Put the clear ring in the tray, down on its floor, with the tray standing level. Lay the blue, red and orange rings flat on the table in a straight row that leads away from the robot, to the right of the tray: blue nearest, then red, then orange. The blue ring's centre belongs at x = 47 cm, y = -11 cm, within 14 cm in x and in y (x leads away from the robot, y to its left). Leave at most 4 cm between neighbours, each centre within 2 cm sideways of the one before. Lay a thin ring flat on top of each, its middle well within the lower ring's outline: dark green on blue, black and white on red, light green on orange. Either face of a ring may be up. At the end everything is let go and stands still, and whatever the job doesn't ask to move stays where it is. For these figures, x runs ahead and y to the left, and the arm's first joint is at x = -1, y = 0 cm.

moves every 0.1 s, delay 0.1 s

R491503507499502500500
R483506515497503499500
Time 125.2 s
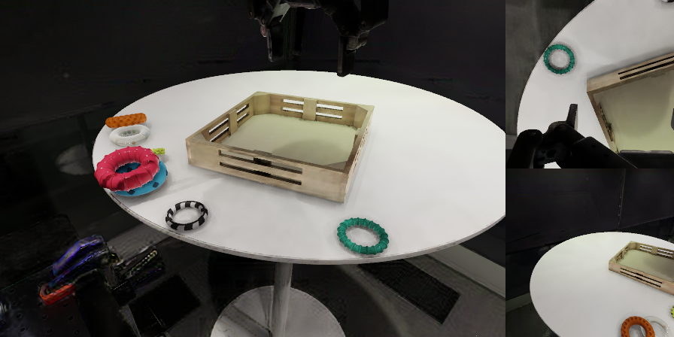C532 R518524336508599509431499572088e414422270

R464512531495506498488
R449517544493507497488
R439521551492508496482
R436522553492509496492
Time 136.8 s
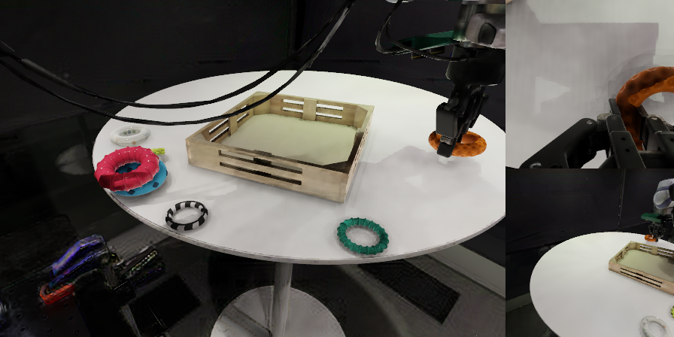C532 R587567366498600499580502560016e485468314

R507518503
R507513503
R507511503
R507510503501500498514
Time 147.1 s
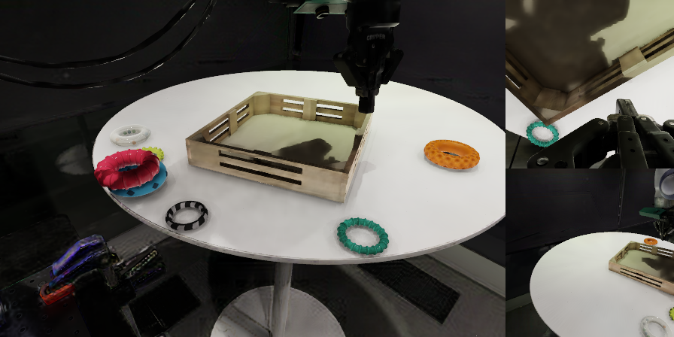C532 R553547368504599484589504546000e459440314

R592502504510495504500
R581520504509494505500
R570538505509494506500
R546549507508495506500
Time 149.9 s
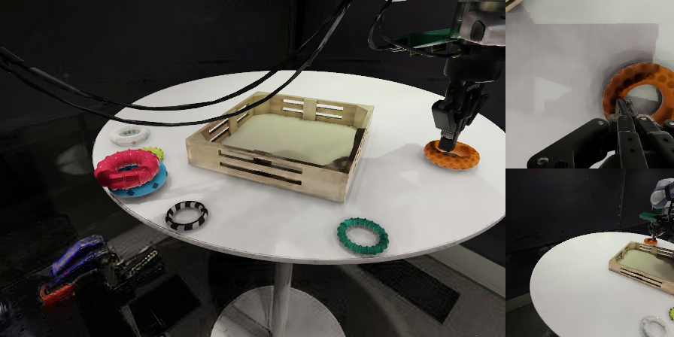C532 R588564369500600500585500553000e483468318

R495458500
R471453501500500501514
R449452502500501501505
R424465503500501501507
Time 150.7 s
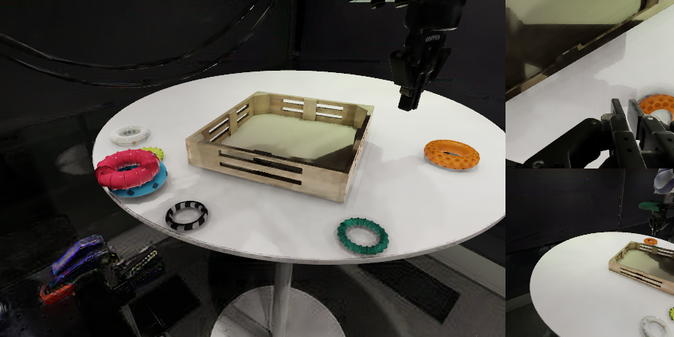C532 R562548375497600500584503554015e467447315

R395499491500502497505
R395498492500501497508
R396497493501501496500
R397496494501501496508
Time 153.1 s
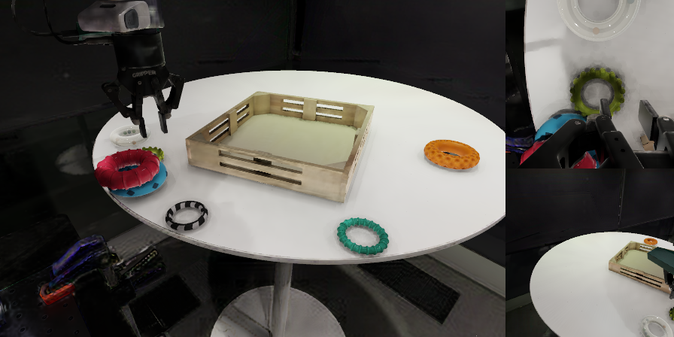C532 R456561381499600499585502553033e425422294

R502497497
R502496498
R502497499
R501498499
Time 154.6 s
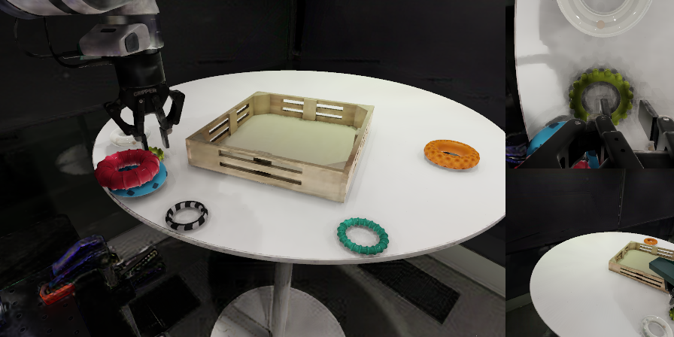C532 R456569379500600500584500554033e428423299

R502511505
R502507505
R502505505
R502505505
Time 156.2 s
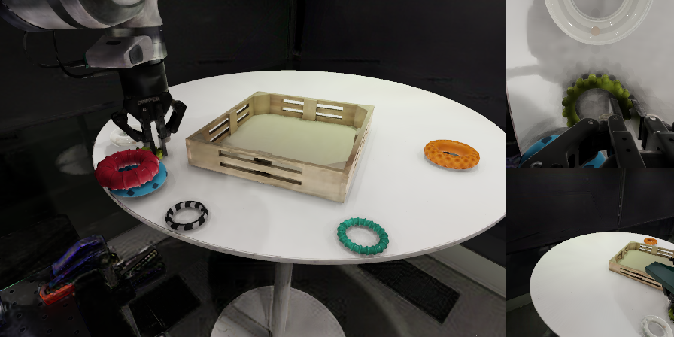C532 R457571381500600501585499553014e429424302

R506457505
R518446500498489501490
R530439495498479501490
R544442489499470502490
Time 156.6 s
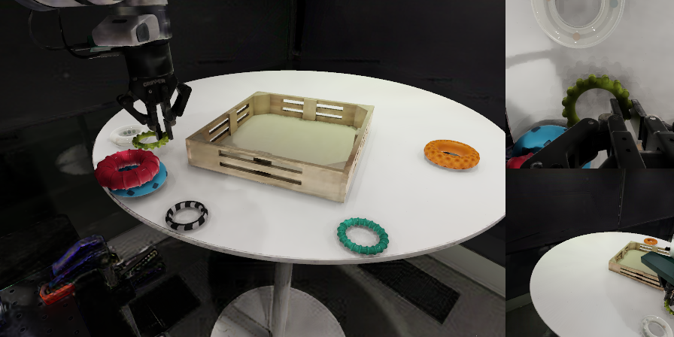C532 R461563385501600500583499556014e429424299

R552449486499466502490
R556462485499464503490
R558474486498463503490
R559484488498462503490
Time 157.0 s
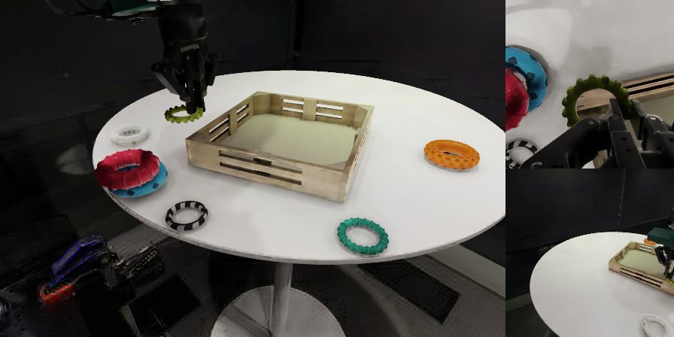C532 R481549382502600501558498581014e429423294

R560491491498462503490
R562496493498462503490
R562499494497462503490
R563499495497462503490
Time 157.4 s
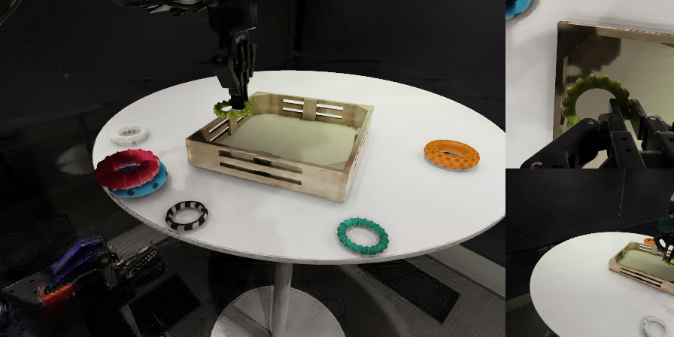C532 R502548379503600501526498597014e435424297

R563498497498461504490
R563497498498461504490
R563497499499462504490
R563497500499462505490
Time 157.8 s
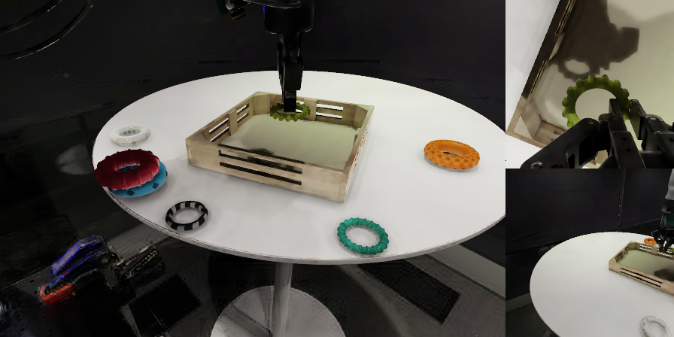C532 R524548376504600500490501599014e444428303

R562497501499462505490
R563496502499462505490
R563496503500462505490
R563496505500462505490
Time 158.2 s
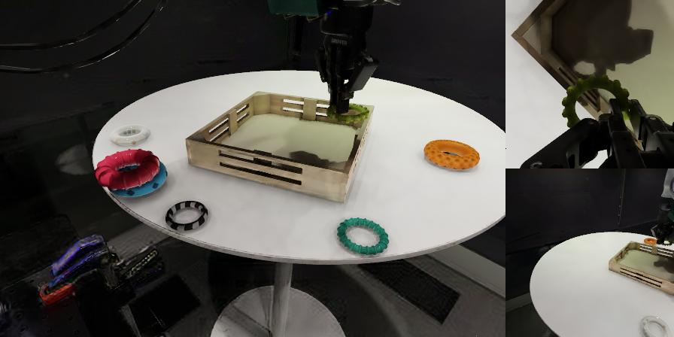C532 R545549374504600498456503590014e455434308

R564496506501461505490
R564496507501461505490
R565496508502461505490
R565498509502462505490
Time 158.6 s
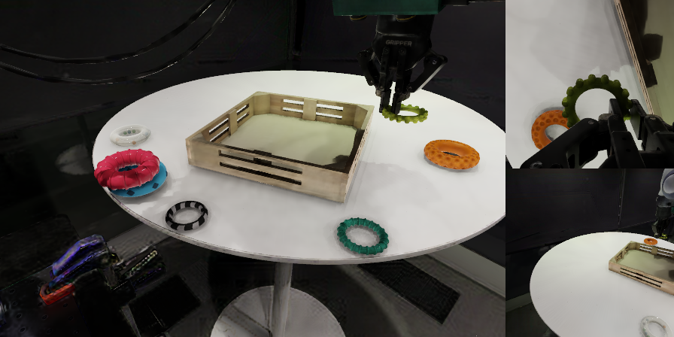C532 R565549371504600497427505568014e467444311

R565501510502462505490
R554519511502461505490
R544535513502461504490
R527541513502466504490
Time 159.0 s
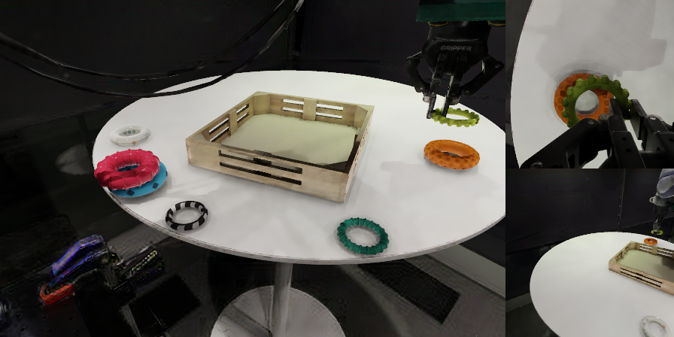C532 R583554370502600498408503538014e479457313

R515539513502471503490
R506524513502480502490
R502509513502487501490
R502496512502492500490
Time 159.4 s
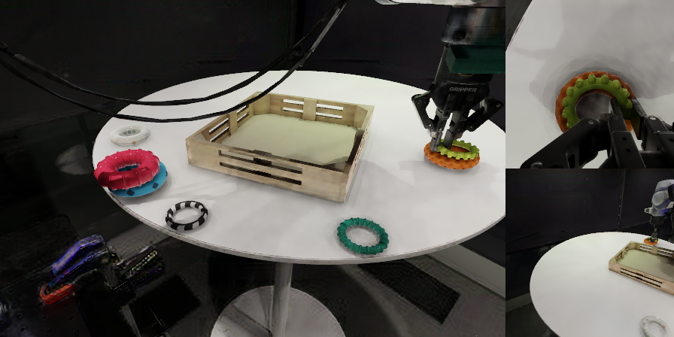C532 R587567370500600497402500520014e485468314

R500493512503494500490
R499494511503494501490
R499494510503495501490
R499494510502495501490
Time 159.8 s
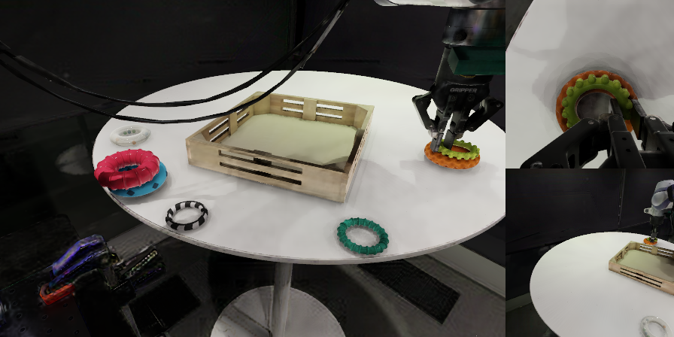C532 R587567370500600498402501518014e485468314

R498494510502495501490
R497495509502496501490
R497496506501498501490
R497497502
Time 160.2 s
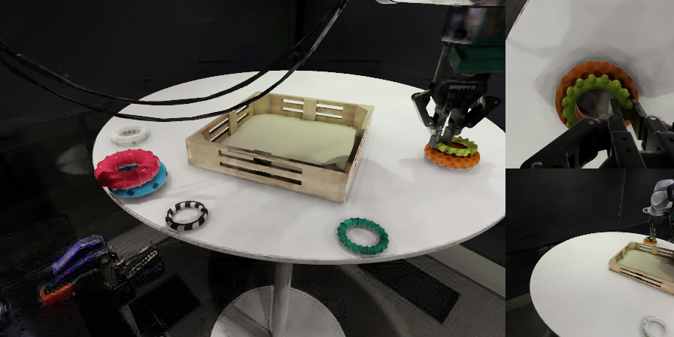C532 R587566373501600499401501514014e486469314

R498497499
R498497499
R498498499
R498499499
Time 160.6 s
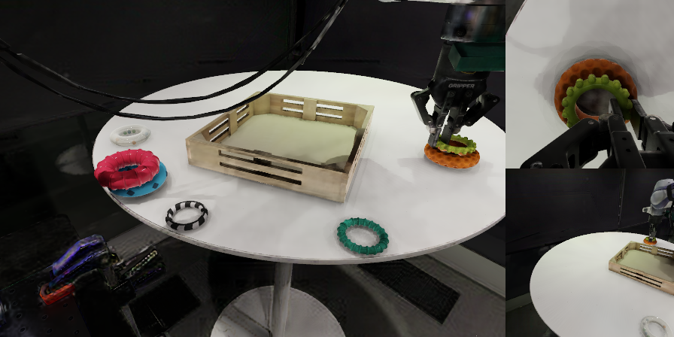C532 R587566373500600499401500514014e486469314

hold
hold
hold
R499500500500500500514
R499501499500500500514
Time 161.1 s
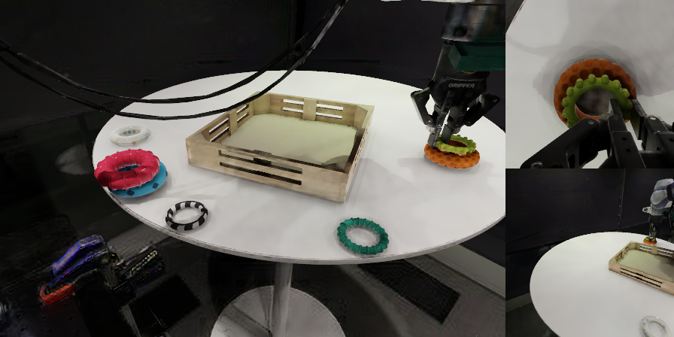C532 R587566373500600499401500514014e486469314

R499501499500500500514
R499501499500500500507
R500493499
R500485499
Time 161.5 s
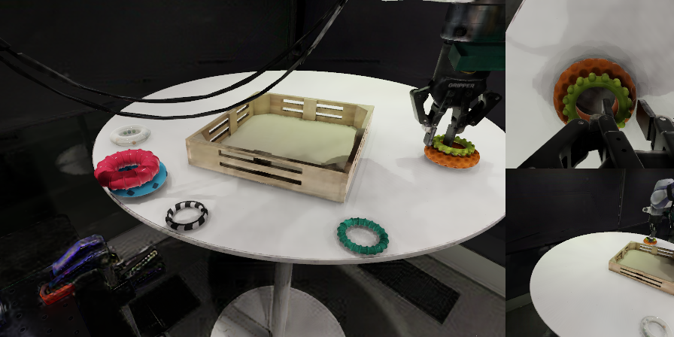C532 R587566373500600500401500514028e485469314

R498471499
R496458499
R474452504
R452451508
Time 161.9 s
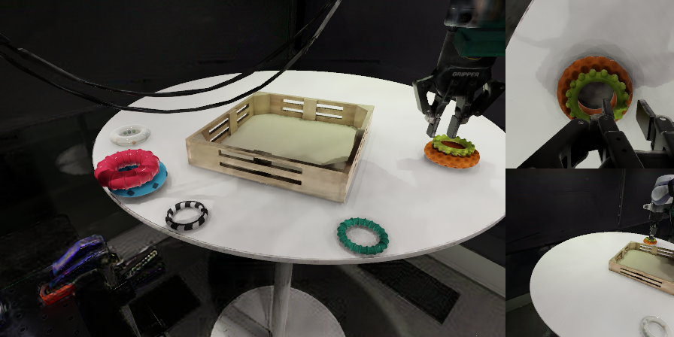C532 R587557373500600500401500514028e483464313

R426465511
R409478511
R401490510499502500505
R399497507500503499505
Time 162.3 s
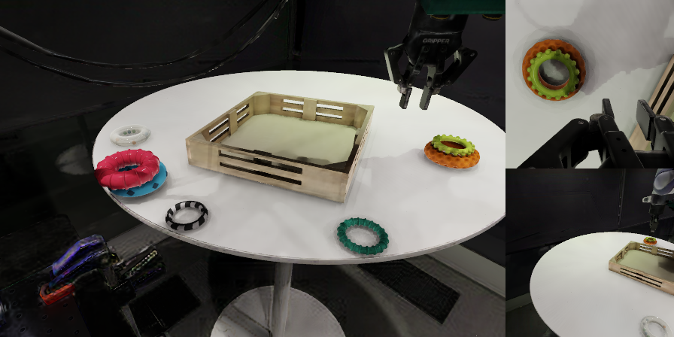C532 R567549380498600500401498511030e473450311

R400499504500503498505
R402498503500503497500
R404497503500503497500
R405496504501503496500
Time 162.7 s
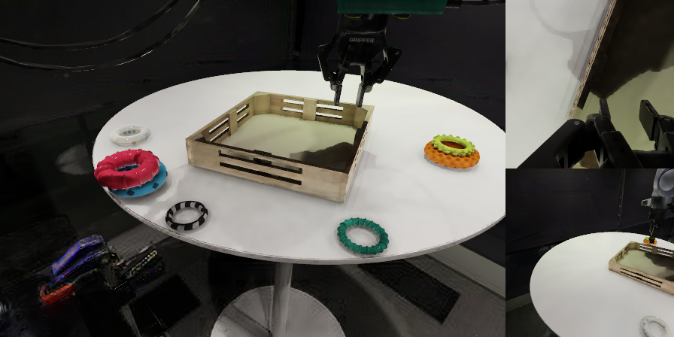C532 R539549384496600499401496511034e460438308

R407495505501503496500
R408495506501503496500
R409495506501503496505
R410495507502504496505
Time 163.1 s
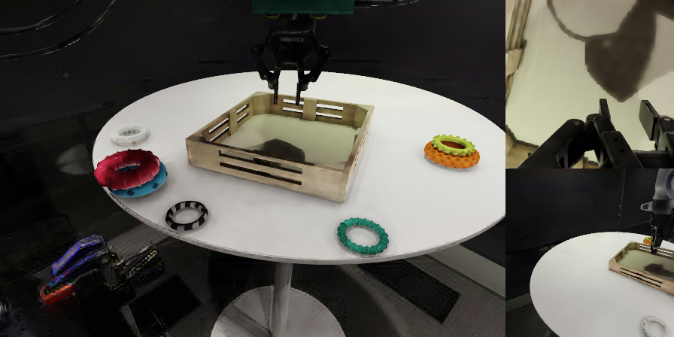C532 R511549388496600498401497511036e447430305

R411495508502504496505
R412495508502503496500
R413495509503503496500
R414495510503503497500
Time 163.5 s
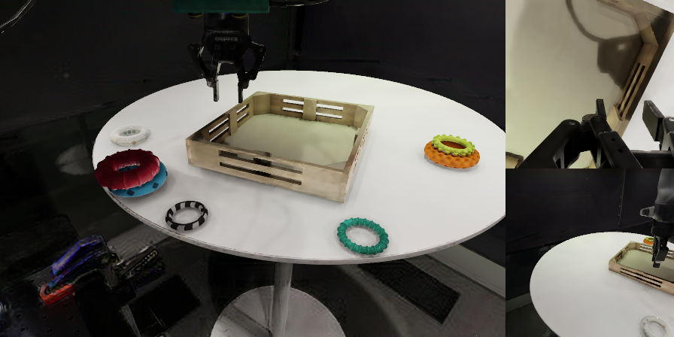C532 R484549392497600497401497511041e436425301

R415495510503503497500
R416495511503503497500
R417497512503504496500
R417498512503504497500
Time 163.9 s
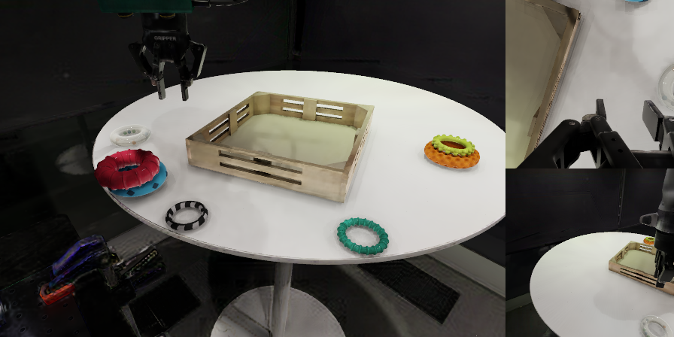C532 R457549395497600497401497511041e427423299

R421512512503503497500
R426526512503503497500
R445529510503503498500
R462529509503503498500
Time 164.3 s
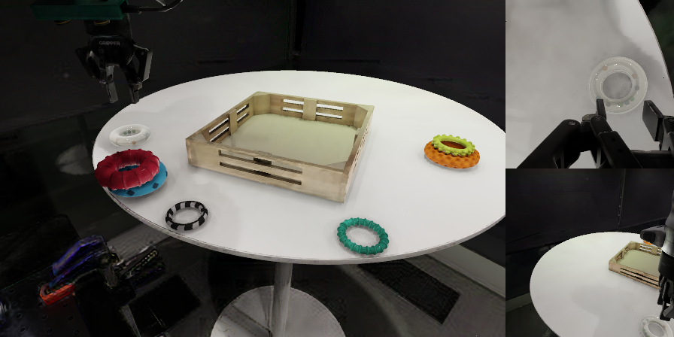C532 R433553398498600498401498512041e423423299

R482520509502503498500
R494512509502502498500
R500506508503502498500
R501502509503501498500
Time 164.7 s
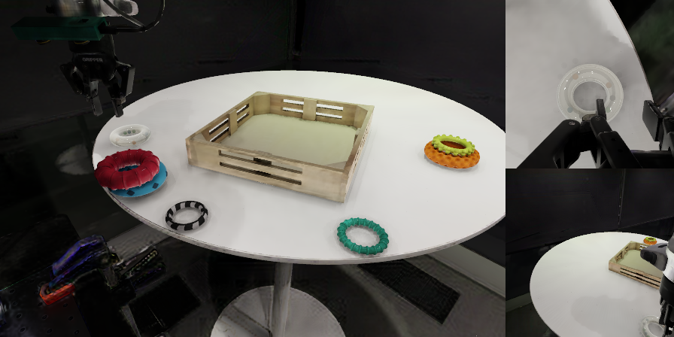C532 R428558398497600497401498513041e424424302

R501500508503501497500
R501500508503501497500
R500500506502501498500
R499501504
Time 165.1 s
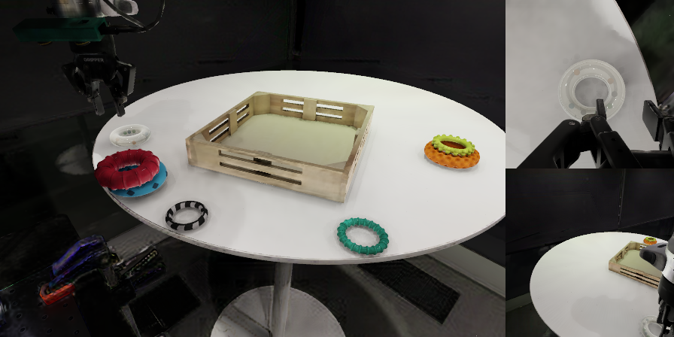C532 R429558399499600499401500513041e424424303

R498501502
hold
hold
hold
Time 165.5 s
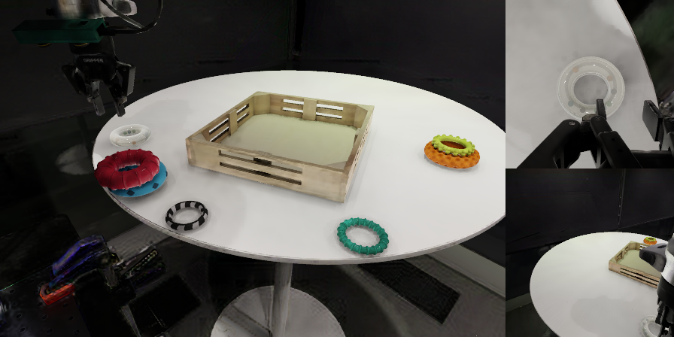C532 R428559400500600500401500514041e424424303

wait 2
R501510499
R501522498
R501529498
R501533497
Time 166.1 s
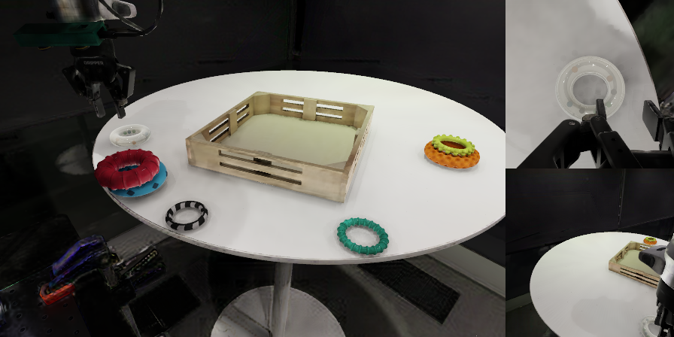C532 R428562400500600500401500513041e426425305

R502530497
R503525497
R503517497
R503511498
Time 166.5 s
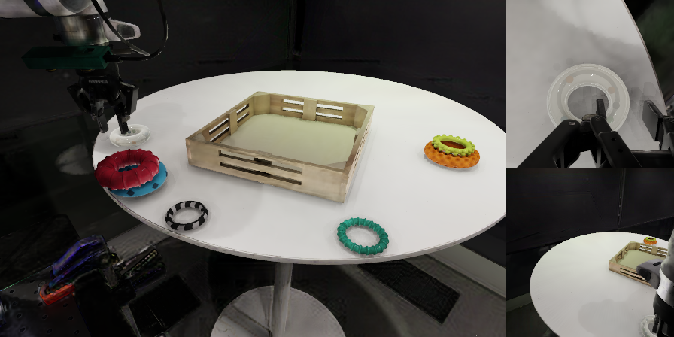C532 R428570400499600499401499513041e429427310

R503506498
R503503498
R503501498
R503500498
